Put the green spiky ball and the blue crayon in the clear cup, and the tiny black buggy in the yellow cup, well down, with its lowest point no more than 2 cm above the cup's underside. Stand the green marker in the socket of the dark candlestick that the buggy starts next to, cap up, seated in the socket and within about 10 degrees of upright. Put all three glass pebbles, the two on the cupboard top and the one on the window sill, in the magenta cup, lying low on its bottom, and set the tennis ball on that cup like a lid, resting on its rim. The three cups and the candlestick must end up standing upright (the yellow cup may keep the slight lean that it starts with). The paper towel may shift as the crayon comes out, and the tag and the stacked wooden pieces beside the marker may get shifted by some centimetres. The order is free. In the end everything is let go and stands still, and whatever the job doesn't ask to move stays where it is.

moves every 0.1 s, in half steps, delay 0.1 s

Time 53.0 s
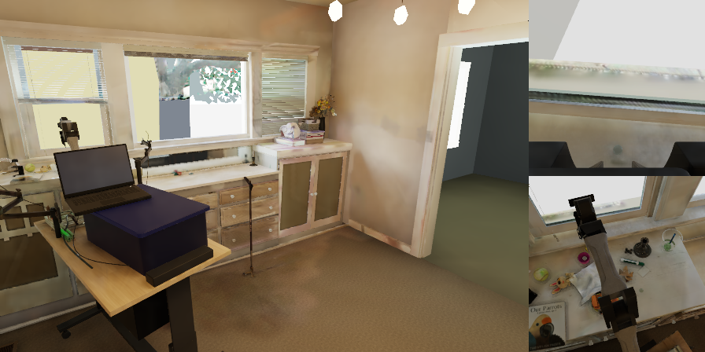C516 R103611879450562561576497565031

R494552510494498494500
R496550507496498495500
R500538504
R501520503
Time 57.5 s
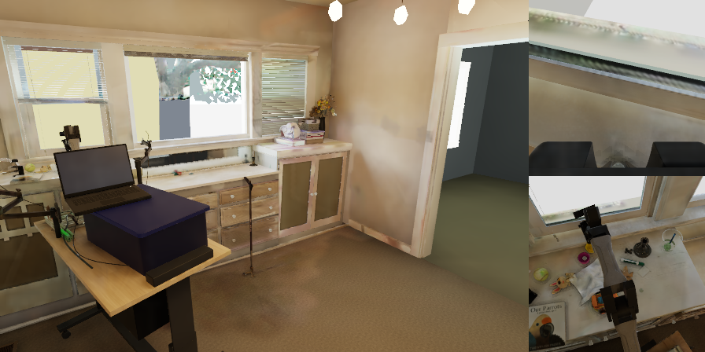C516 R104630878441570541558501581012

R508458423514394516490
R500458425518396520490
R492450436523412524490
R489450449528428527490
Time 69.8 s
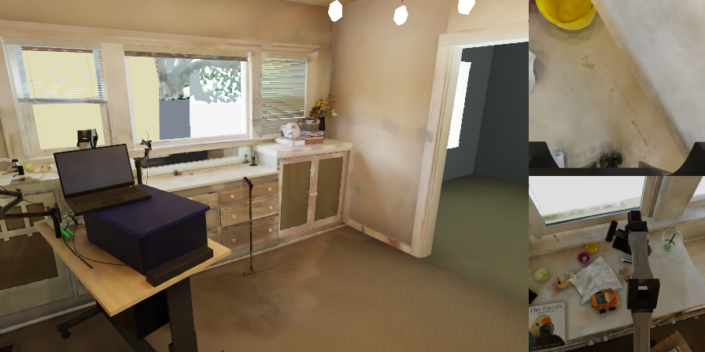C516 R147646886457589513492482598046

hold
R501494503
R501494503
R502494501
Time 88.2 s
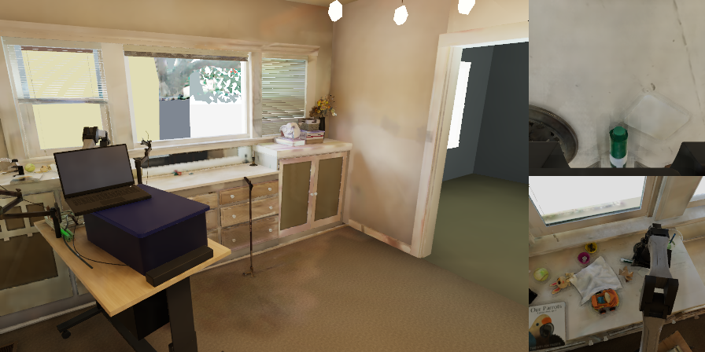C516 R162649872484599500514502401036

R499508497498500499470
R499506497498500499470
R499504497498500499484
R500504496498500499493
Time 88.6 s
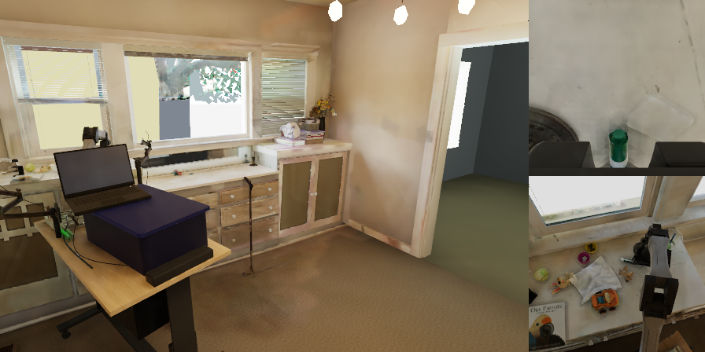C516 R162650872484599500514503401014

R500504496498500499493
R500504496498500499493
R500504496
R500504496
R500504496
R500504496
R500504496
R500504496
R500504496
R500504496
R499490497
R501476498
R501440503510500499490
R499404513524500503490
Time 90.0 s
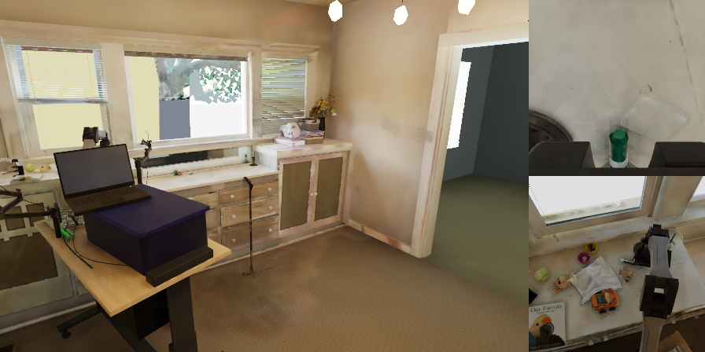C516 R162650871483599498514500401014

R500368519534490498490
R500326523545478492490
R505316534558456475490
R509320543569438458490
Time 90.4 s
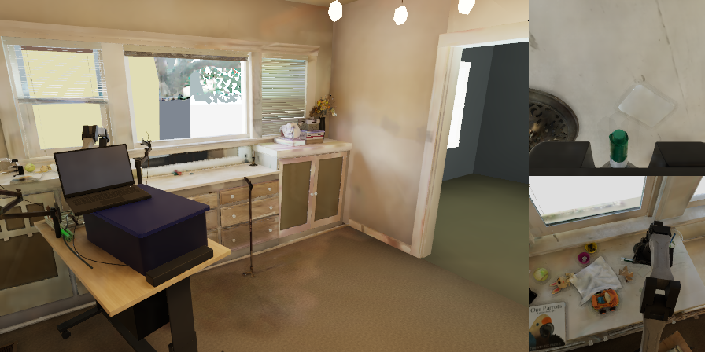C516 R163641871485599503519506402014

R507346537569424442490
R507368530564420431490
R516392524554420425490
R525396527549420425490
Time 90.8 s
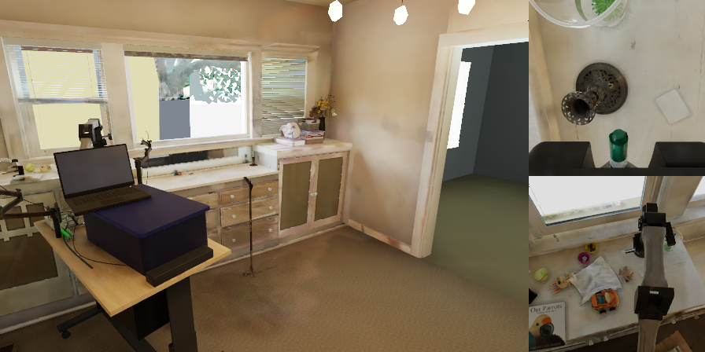C516 R161624877502596529557523421014

R530400528545418427490
R531404526540416431490
R530394512538414439490
R526380507538410446490
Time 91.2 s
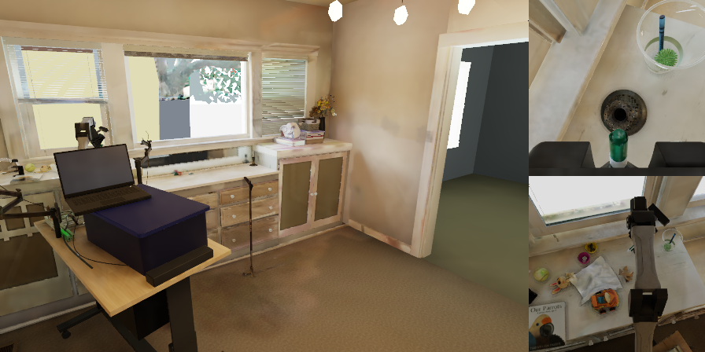C516 R162619884513585552589512457014

R521378504542408458490
R517382503546404467490
R510396499551402482490
R509406501555400492490
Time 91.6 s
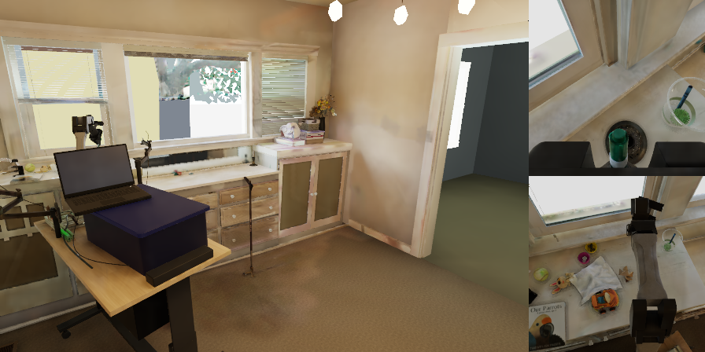C516 R163609888498568573600501503014

R509420501557400503490
R500428500556398511490
R486448496554398519490
R477462495550398526490
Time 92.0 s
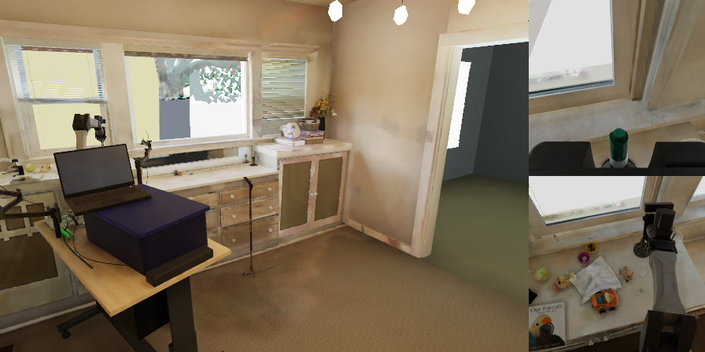C516 R168604893461544581589497545014

R470490491537416523490
R468530492523434516490
R470556484505458510490
R474548484499474506490
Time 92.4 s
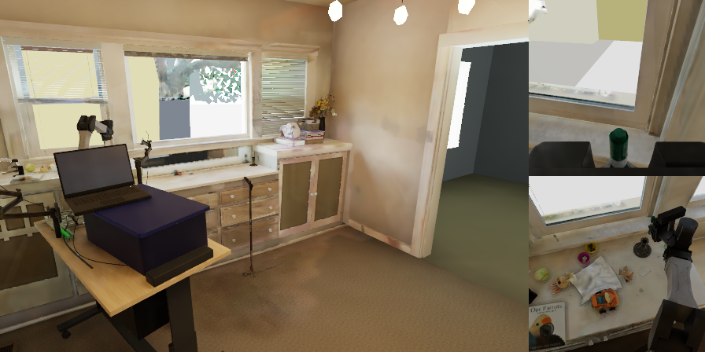C516 R169604896430521568569494572014

R481510488502484504490
R489478495508492503490
R492472497509494501490
R492476497507496500490
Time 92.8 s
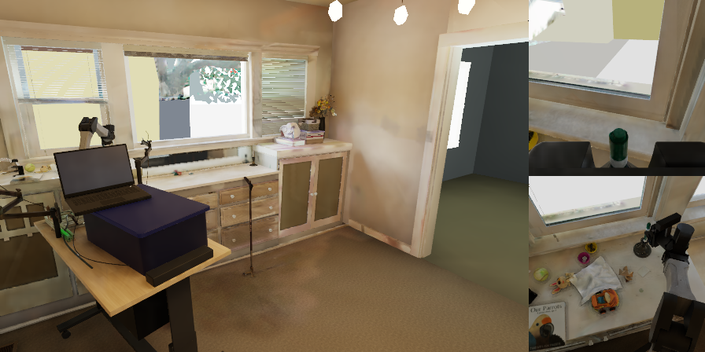C516 R166611894425521562563497577014

R494476499506496499490
R494476499
R497476498
R498476499
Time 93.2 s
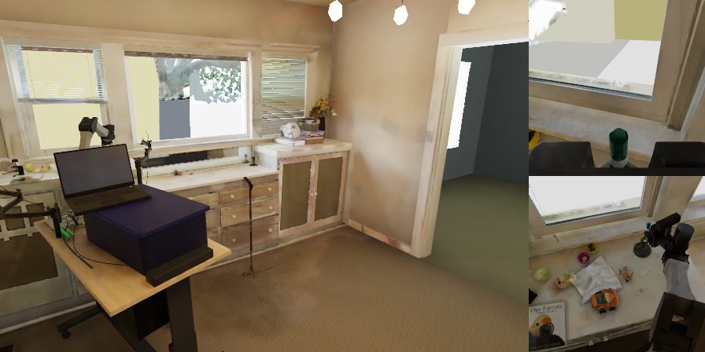C516 R166611894424521562562496578014

R499476502
R499476502
R501476503
R501474503
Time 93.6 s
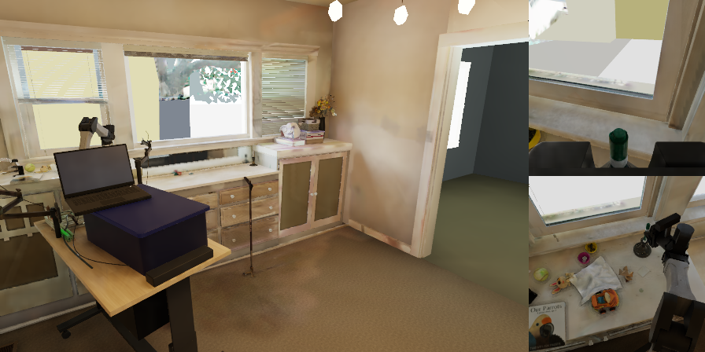C516 R166611894424521561562497578014

R501476503
R499478502
R499482502
R500484500
R500490500
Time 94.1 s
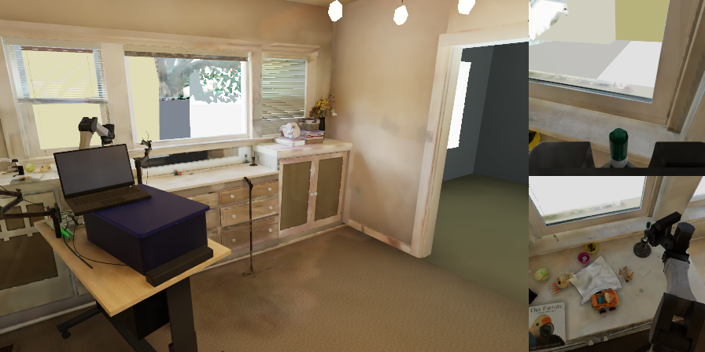C516 R166609894424520561562495578014

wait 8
R502506497
R501510494
R501516494
R500522493
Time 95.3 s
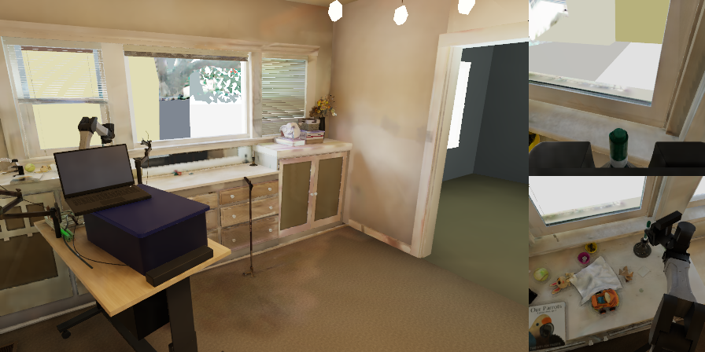C516 R166608894424520562562494578014

R501530491
R502540489
R500546488
R500548488
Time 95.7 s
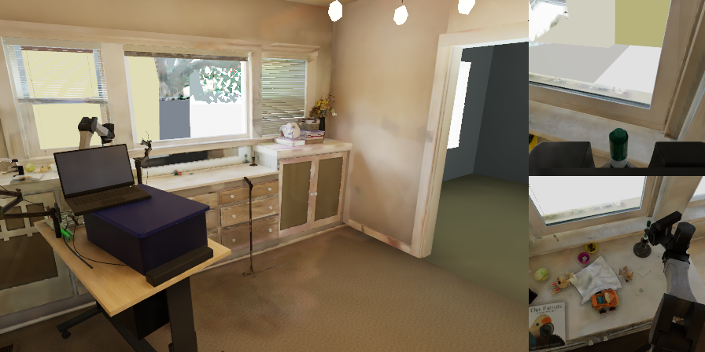C516 R166608895424518562562492578014

R501548491493500500490
R501552491493500500490
R501556491493500500490
R500564488488500500490
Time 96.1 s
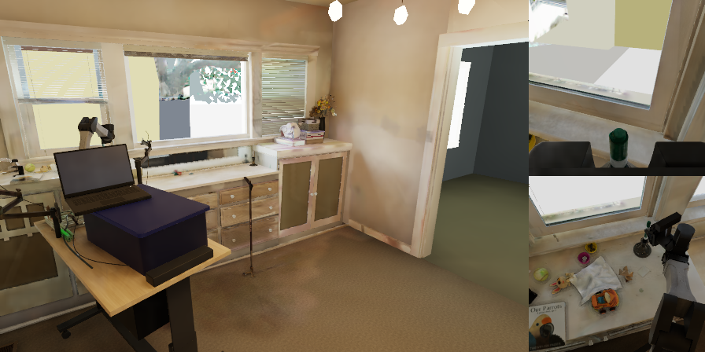C516 R166608895424516563562491578014

R500564488488500500490
R501566491488500500490
R500570493488500500490
R500574493488500500490
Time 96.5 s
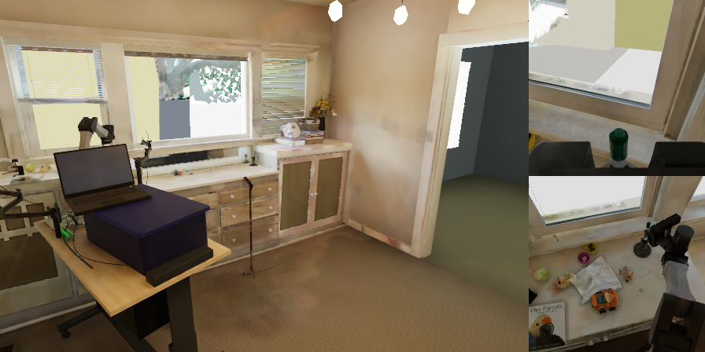C516 R166609894424516563562490578014

R500578493486500500490
R500584493484500499490
R501590494484500499490
R500592496484500499490
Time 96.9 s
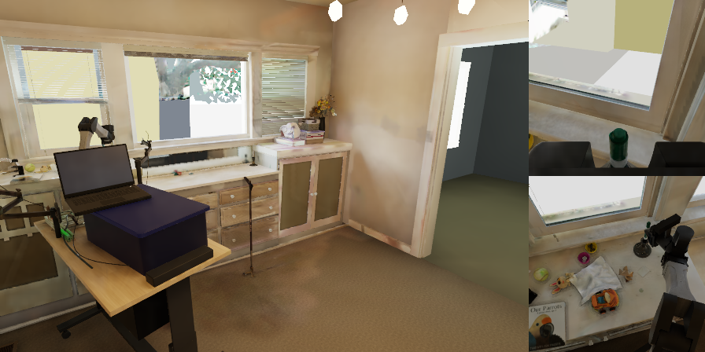C516 R166608895424515563562488578014

R500592493481500500490
R501588491481500500490
R501582491483500501490
R501580491484500499490
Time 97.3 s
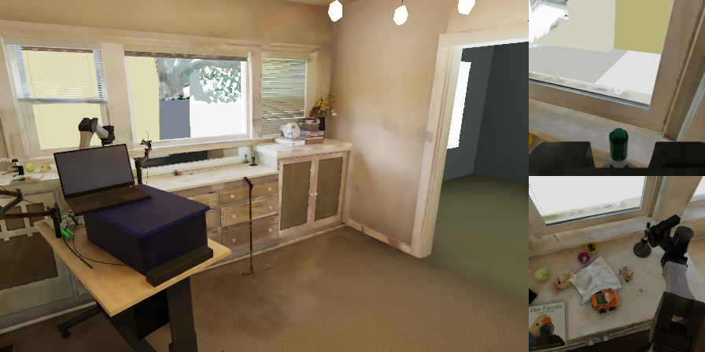C516 R166610895424515563562488578014

R499582490481500500490
R501572491484500499490
R500500500500500500490
hold
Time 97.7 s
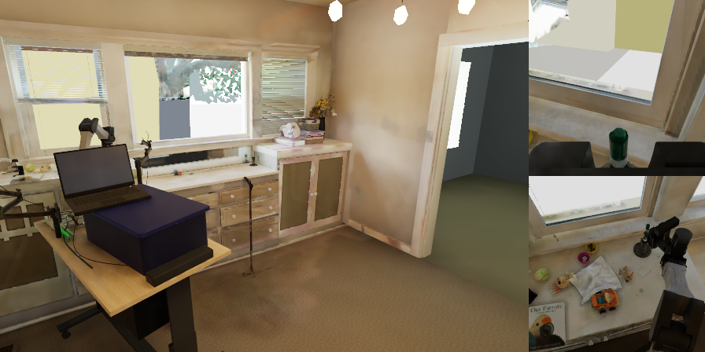C516 R166612895423515562562489578014

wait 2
R501496503493500500490
R500490504488502500490
R499482502488502500490
R501472498494502499490
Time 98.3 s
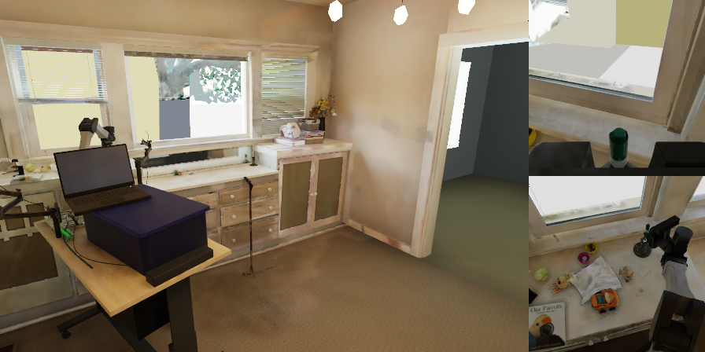C516 R166614894423519561561494579014

R502454504
R502442504512502500490
R503440507514502500490
R503440507514502500490
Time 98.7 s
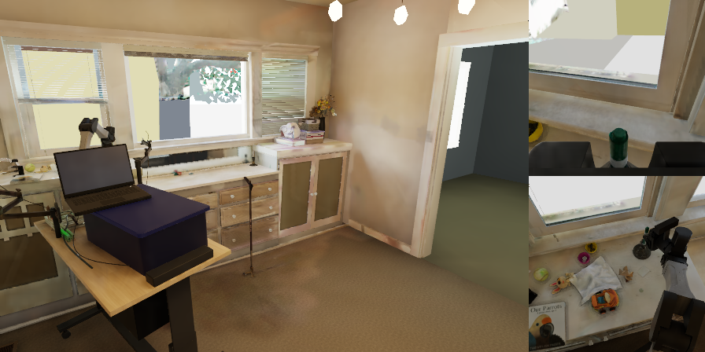C516 R166616892423523560561499579014

R501440506514502500490
R501440506514502500490
R503440507514502500490
R501442506514502500490
R501448506512502500490
R501462506509502501490
R501480506
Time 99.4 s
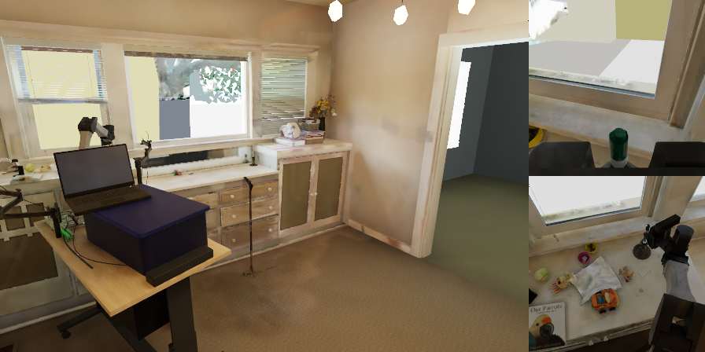C516 R166610893424521561562496579014

R501498503
R501506503
R501504503
R499504502
R500506500
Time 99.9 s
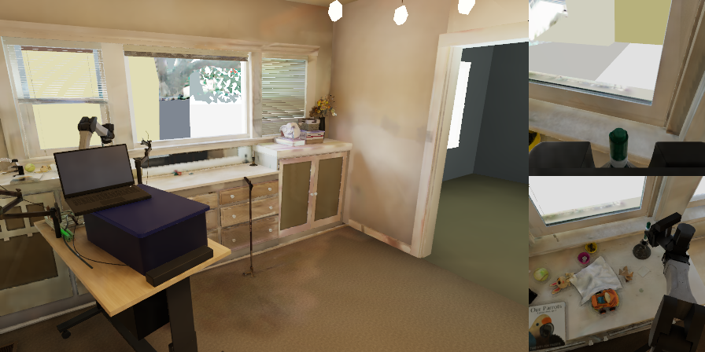C516 R166608893424519562562494578014

R500508500
R500508500
R500508500
R500508500
R500508500
R500508500
R500508500
R500508500
R500506500
R500506500
R500506500
R499508494
R499510490
R500512486
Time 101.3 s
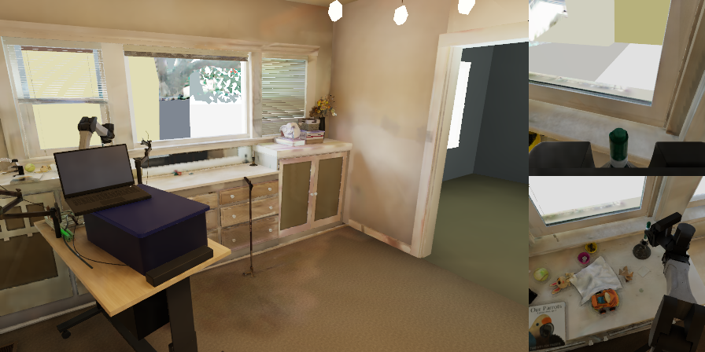C516 R166608893424519562562494578014

R501518479
R499518478
R500512481
R500502486
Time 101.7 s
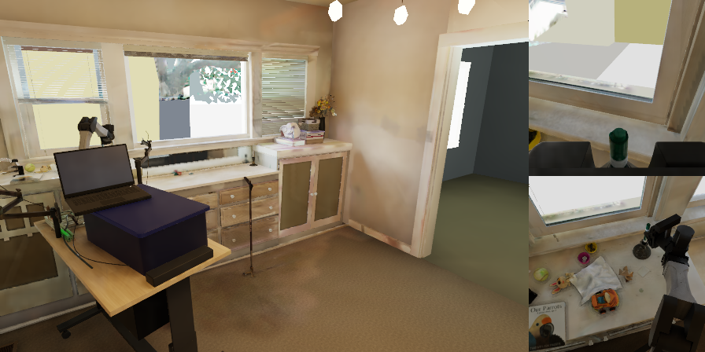C516 R166610893424519562562494578014

R501500487
R500500486
R500500486
R500496488
R500486493
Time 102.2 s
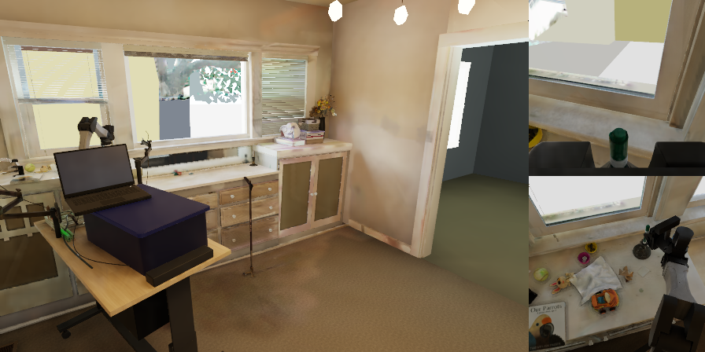C516 R166612891424520562562496578014

R500484496
R499488497
hold
R500506500
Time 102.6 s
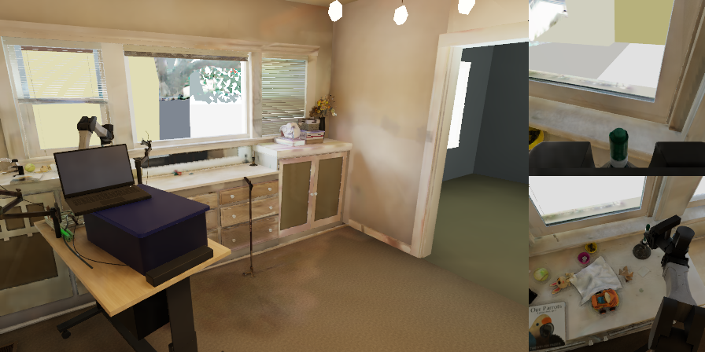C516 R166609891424519562562494578014

R500508500
R500506500
R500506500
R500506500
R500504500
R500506500
R500504500
R500504500
R500504500
R500504500
R500504500
R500504500
hold
R498506499501498498490
R499510497
R499516497
R498518499
R499518502
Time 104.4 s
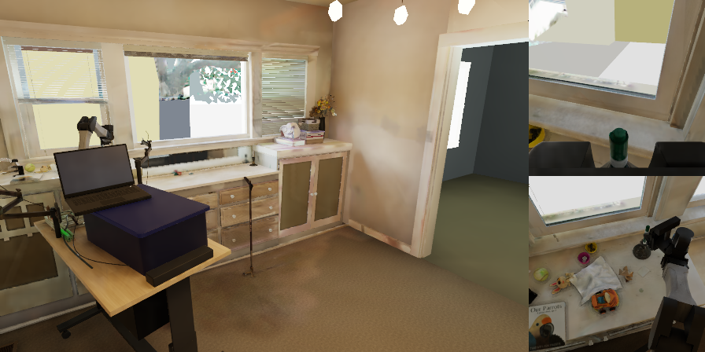C516 R166610890424520562562495578014

R499518502
R499524502
R501528503
R501534503
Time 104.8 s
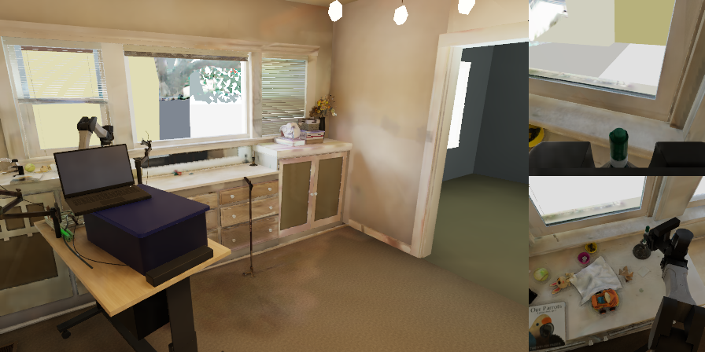C516 R166611890424519562562494578014

R499536502
R499542502
R498544503
R500546504
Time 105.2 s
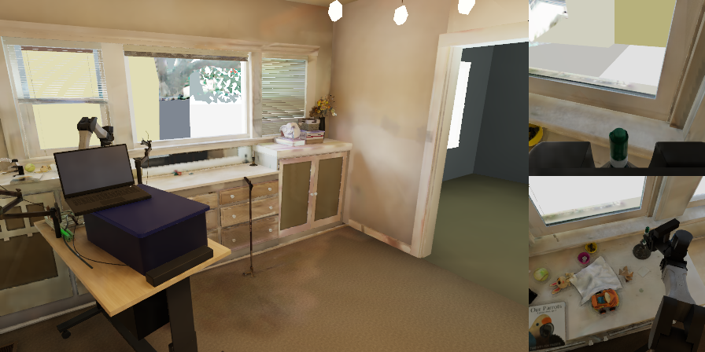C516 R166612890424518562562493578014

R500544504
R500550504494500499490
R498556503494500499490
R501556503494500499490
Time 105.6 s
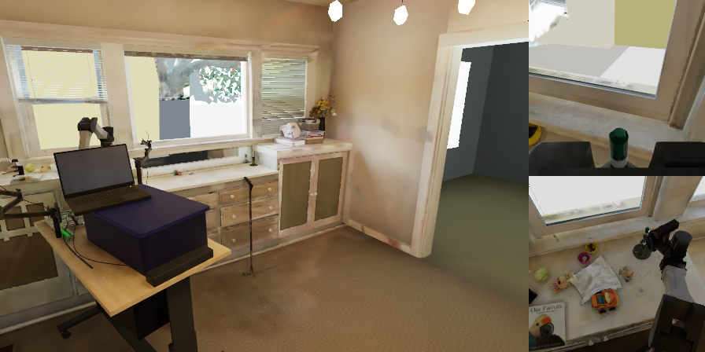C516 R166614891424517562562492578014

R501544503494500499490
R501534503
R501528503
R500526504
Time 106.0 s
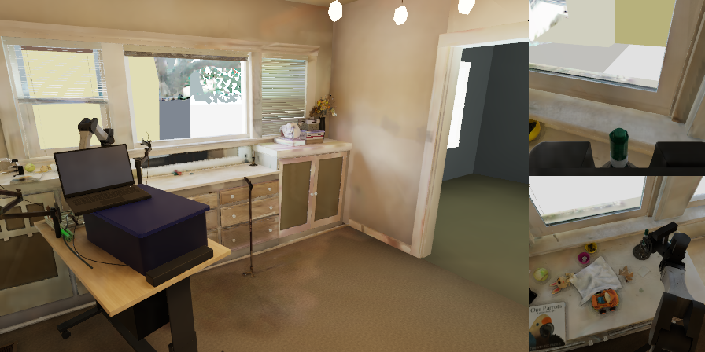C516 R166617890424518562562493578014

R500526504
R500526504
R501522503
R501512503
R501508503
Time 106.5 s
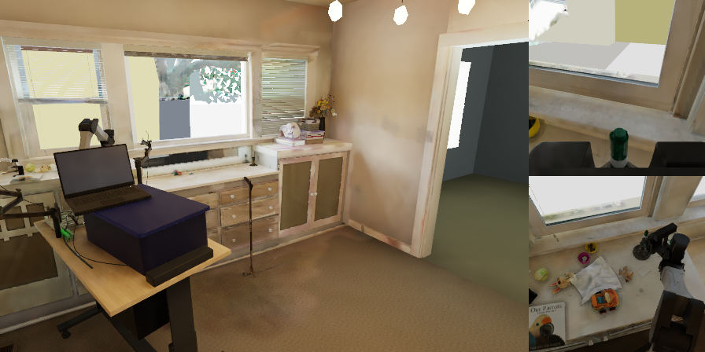C516 R166619891424519562562494578014

R501506503
R499506502
R501506503
R500500500
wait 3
R500500500500500500525
R500500500500500500525
R500500500500500500521
R500492500
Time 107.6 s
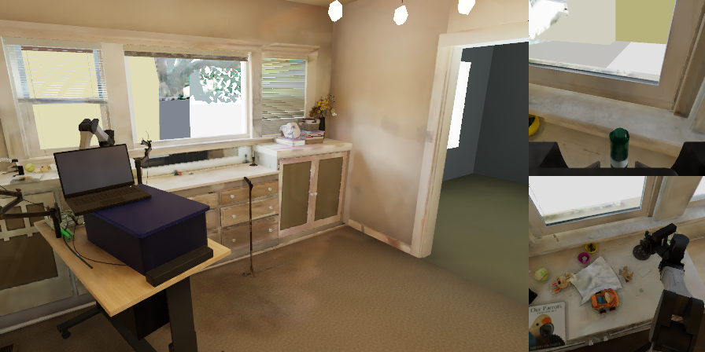C516 R166620891424520562562494578039

R500486500
R500486500
R500486500
R500486500
R510484492
R518480486
R536478457495506492500
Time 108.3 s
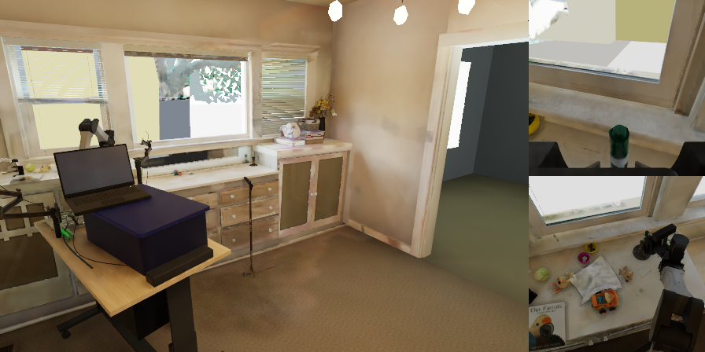C516 R166621890424520561562495578038

R552470431488512485500
R554468416478526467500
R546474418470538453500
R540492421462546444500
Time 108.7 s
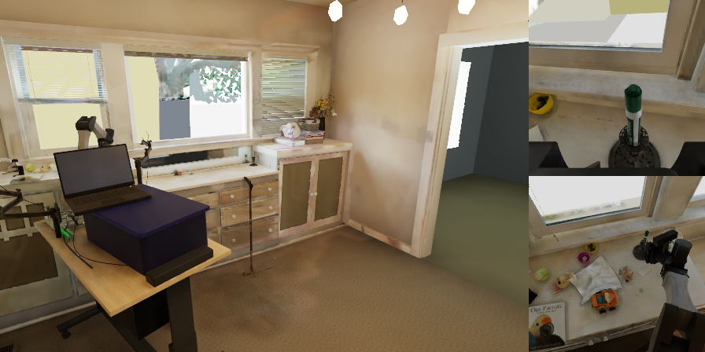C516 R172623877431540561567505574038

R530510422454548441500
R533520424445552445500
R540510435446558447500
R541504441452558456500
